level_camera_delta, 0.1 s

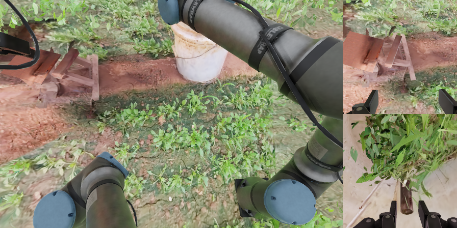R 205 524 609, 45 88 15, -45 9 89, 35. L -377 328 292, 0 88 47, 100 -1 3, 88. Camera 752, 2 92 39, 100 -2 0

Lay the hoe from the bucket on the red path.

R504508502501500499501
